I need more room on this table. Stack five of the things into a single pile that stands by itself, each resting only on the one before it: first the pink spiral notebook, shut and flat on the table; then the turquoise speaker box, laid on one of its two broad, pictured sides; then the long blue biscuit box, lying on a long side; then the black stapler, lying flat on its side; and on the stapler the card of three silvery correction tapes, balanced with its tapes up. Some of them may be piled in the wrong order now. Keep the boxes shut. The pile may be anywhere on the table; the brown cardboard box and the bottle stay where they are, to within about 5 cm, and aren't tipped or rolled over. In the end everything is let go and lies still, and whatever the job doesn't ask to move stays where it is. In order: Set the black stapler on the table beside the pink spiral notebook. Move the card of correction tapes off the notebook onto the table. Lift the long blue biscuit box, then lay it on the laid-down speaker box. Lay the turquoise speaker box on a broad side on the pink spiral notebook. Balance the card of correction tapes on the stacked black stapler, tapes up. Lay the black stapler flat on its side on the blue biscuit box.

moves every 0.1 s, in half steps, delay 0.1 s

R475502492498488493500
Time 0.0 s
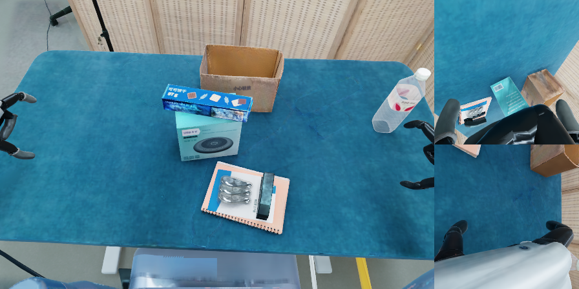C556 R598621331462575555501441581105e620561253 L399622343559570539495454589103e383555263

R452504483494476485500
R438514484493470481495
R439522488493470481495
R438528493493468481491
R440526494493468481493
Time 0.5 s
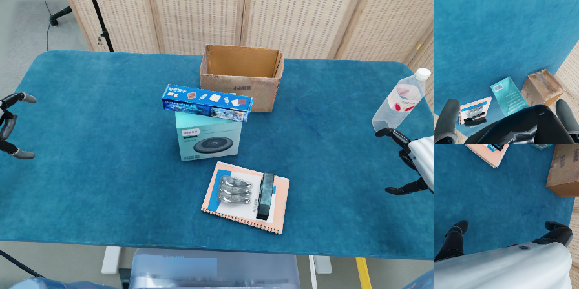C556 R586624328463582543476447581100e619558257 L399622343559570539495454589103e383555263

R440526494491470479491
R440526494491470479494
R440526494491468482491
R441526495493468481494
R440526497493468481492
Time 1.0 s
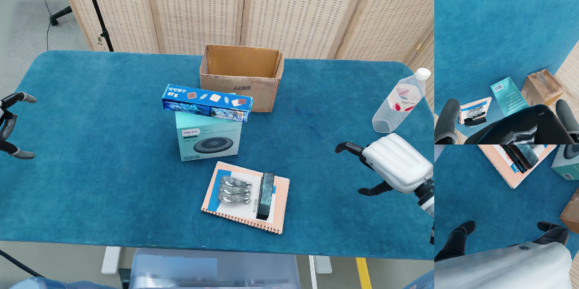C556 R571631327468591528446459574084e617554265 L399622343559570539495454589103e383555263

R439524495493468481495
R440524497493468481491
R440524497493468481493
R440522500494468482491
R439522498494468482494
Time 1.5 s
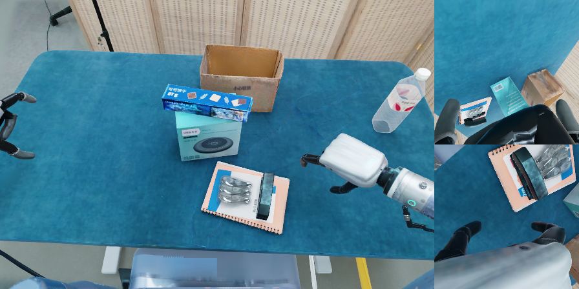C556 R555637326478597514422474557068e613549276 L399622343559570539495454589103e383555263

R439522498493468484493
R439524498493466484500
R445524501494468482500
R452520501496474483500
R463516500497480487500
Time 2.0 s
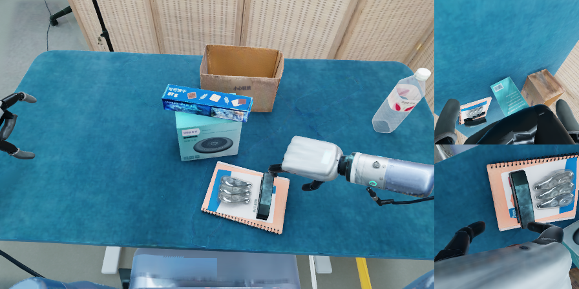C556 R541643326490599504407489535059e605546288 L399622343559570539495454589103e383555263

R473516501498484490500
R479518500498488493500
R483516501500490494500
R487514500498492496500
R489510501498492496500
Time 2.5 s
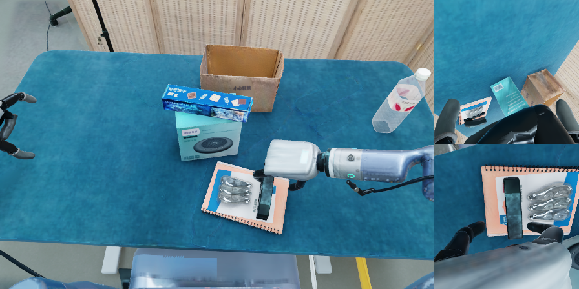C556 R535647326496600501403496524059e599546295 L399622343559570539495454589103e383555263

R490510499500492494500
R489510501500492494500
R490512499498494496500
R494508500
hold
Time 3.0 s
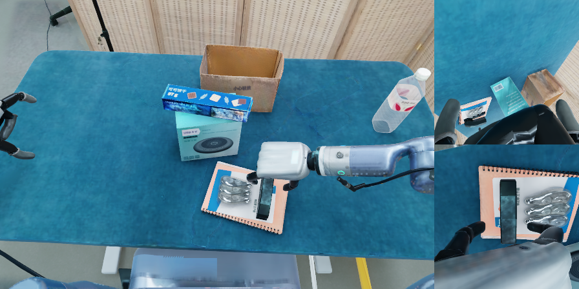C556 R532649326499600500402499519059e596547298 L399622343559570539495454589103e383555263

hold
hold
R500526500
R500550500
R500550497
R501538498
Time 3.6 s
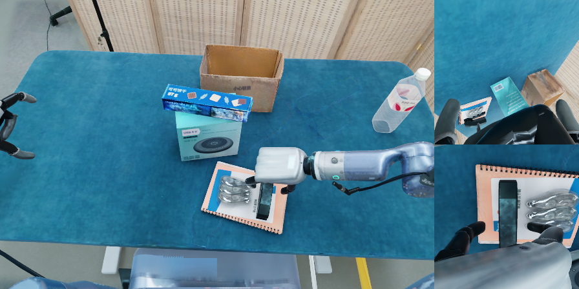C556 R532655326500600500402500518059e596552299 L399622343559570539495454589103e383555263

R501526498
R501520498
R500510500500500500460
R500504500500500500460
R500502500500500500470
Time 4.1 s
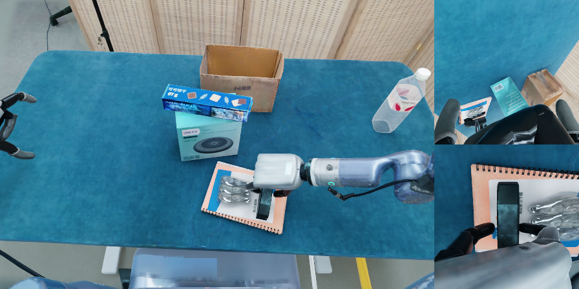C556 R532660326500600500402500518030e595557300 L399622343559570539495454589103e383555263

R500500500500500500478
R501500498500500500478
R501500498500500500478
R503488500
R501476498
R499448502
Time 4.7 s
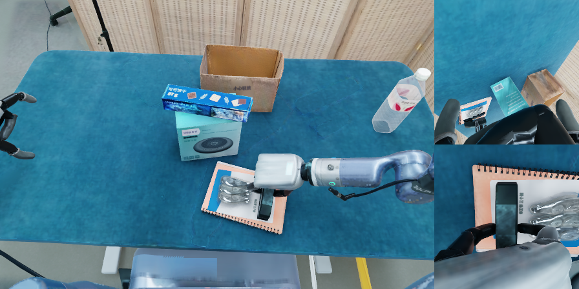C556 R532659326500600500402501518026e595555299 L399622343559570539495454589103e383555263

R496428502
R496418505
R497418503
R499450502
R497480500
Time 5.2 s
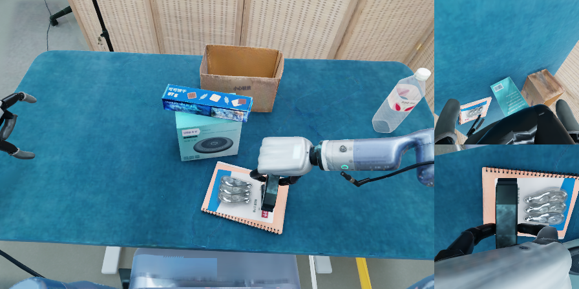C556 R532643326500600500402500518026e595542297 L399622343559570539495454589103e383555263

R498496499
R497496500
R497496500
R497496500
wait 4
R518482515500510500490 L525502492500512506500
R539464528500518500490 L551504486501522511500
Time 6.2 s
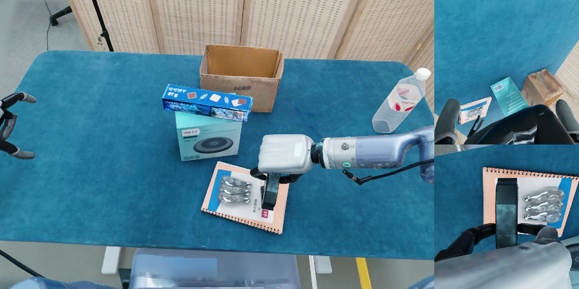C556 R532641326500600500402500519027e595539296 L400622343559571538497454589103e383555263

R542464530500518500490 L553504487502522510500
R544480529498520499490 L557510488501524508500
R548488533497526497490 L564516489501526511500
R548492530495524496490 L560516490501524508500
R545496530497524497490 L559518489501524508500
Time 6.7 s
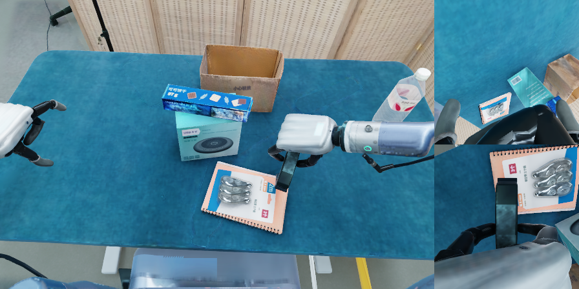C556 R542634334500600498407501536027e597533291 L414624340559576527519454587103e383556266

R547500534497526497490 L564520489501526511500
R544502532497526497490 L561518489502524510500
R538504532500524497490 L560518490502524510500
R539506535501526498490 L566520490501526511500
R534506528500524500490 L559518492499522510500
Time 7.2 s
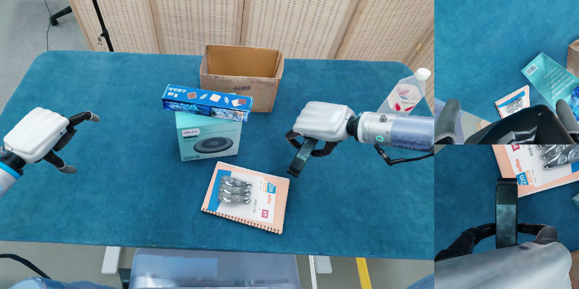C556 R552634342502600497417503555027e599532288 L429629337556581516541456580103e384559270

R532510527500524500490 L562518492501522508500
R534514531502528501490 L567520491501526511500
R529514527502524501490 L560518490502524510500
R527520527500524503490 L559516492502524510500
R528524532502526501490 L566520493501526511500
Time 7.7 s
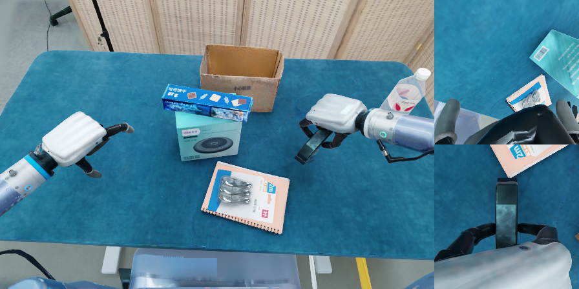C556 R560636350501600499430502572027e601535288 L444633335551586507560459569103e387561277

R527524527502524501490 L559516495499524510500
R524536528500522503490 L559516492499524510500
R527552533500522503490 L565518491503526513500
R527548527499520502490 L559516492502524510500
R513546513499510502490 L560516493499524510500
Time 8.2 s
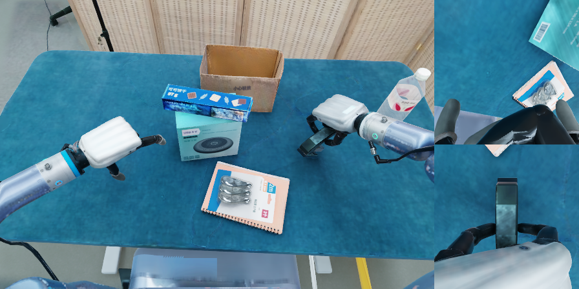C556 R567645358500600500445500584027e602544290 L459638334542590498577465554103e391561285

R505548504 L566518496500526513500
R504546495 L559516495501522511500
R504542495 L559514495501522511500
R505542497 L565518494500526513500
R504538495 L558512496501524508500
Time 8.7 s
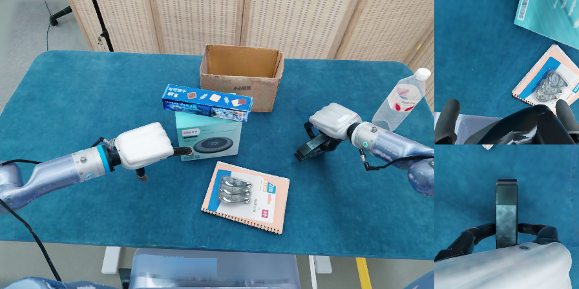C556 R567655360500600501447499585027e602553293 L474642333532594490589474537103e397560295

R505532497 L557514498501524511500
R505530497 L565518497501526514500
R505526497 L558514496501522511500
R505520497 L557514498501524511500
R505516497 L564518499500528513500
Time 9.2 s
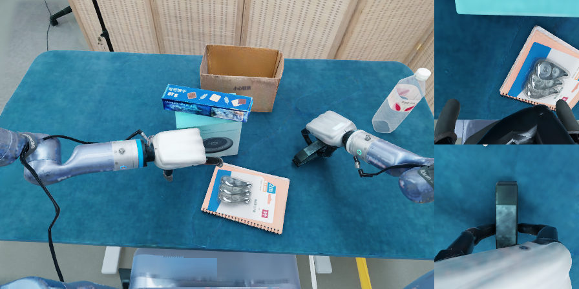C556 R567661360500600500447500585027e602559294 L489646332520597485597483517103e408560305

R505514497 L555514497502524510500
R504510495 L552516497504522511500
R504506495 L554518498501522511500
R504504495 L557514498501524511500
R504504495 L529510496502514507500
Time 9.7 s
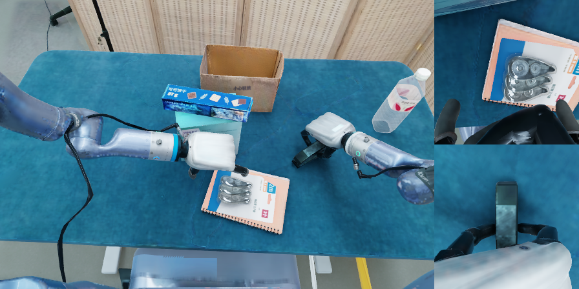C556 R567662360500600500447499585027e602561294 L503649332507598482600492497103e422559313

R504504495 L524512496502512504500
R503504497 L523516498500510506500
L525514498500512506500
L519512495499510504500
L515510497502508504500
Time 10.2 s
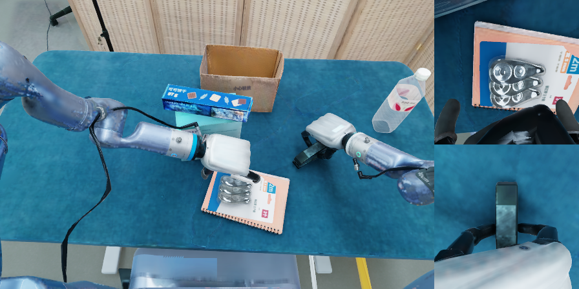C556 R568663359500600500448500585027e602561294 L509652332501598482599497488103e431559316

L515508497500506503500
L514508499500506503500
L513508497502506501500
L514508496500506503500
L508506496
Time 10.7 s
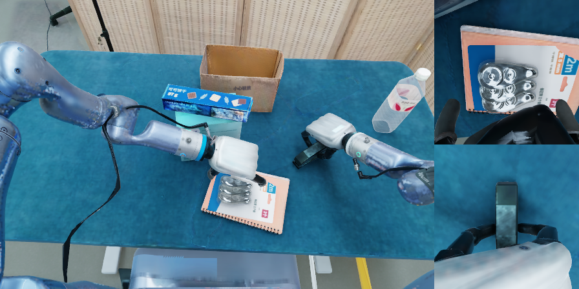C556 R568663359500600500448500585027e602561294 L513654331498598483598499483103e436561317

hold
hold
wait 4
R496502507500500500540 L498524496
R491502514500500500540 L498550493
R483498527500500500540 L496552489
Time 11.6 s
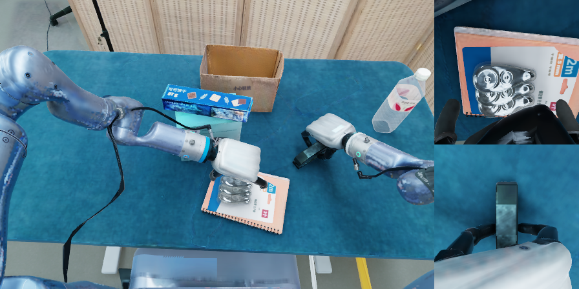C556 R568663360500600500448500585041e601561294 L513658331497599483598500481103e438563317

R475492536502500501540 L498538490
R467484546503500500539 L500524494
R466484547502498501523 L500518494
R464482546503498503508 L500508497501502498460
R470482545 L498504499501502498460
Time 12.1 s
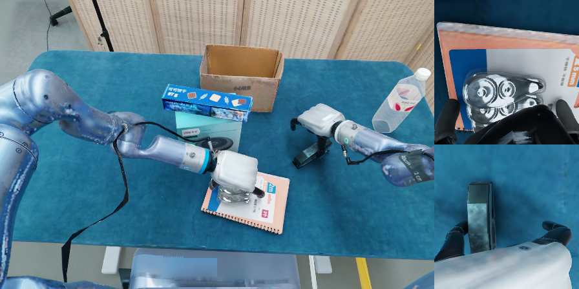C556 R563662368500600499449501586097e597561298 L513666329496598483598500481092e439570316

R471474538 L500500500500500500460
R473466535 L500500500500500500460
R482474521 L500488500500500500460
R490484512 L500476500500500500460
R496492505 L503468503
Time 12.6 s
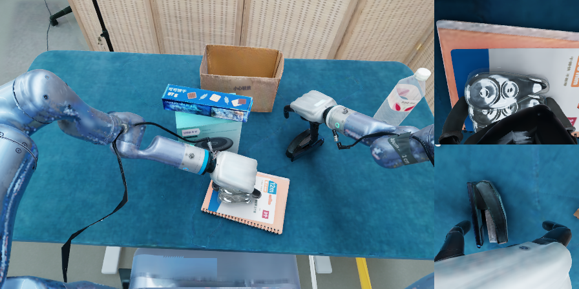C556 R558658375500600500448500586097e594560301 L513665329496598483598500480082e439570316

R495492503 L502470504
R495494503 L502476504
R495494503 L502480504
R495496503 L503480503
R497498503 L502482501
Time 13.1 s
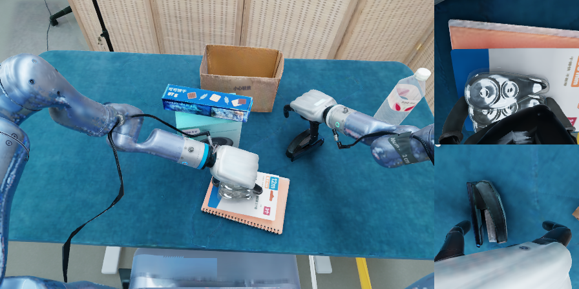C556 R558658375500600500448500585097e594560301 L513659329496599483598501480082e438564317

L503482503
L503482503
L503488503
L500494503
hold
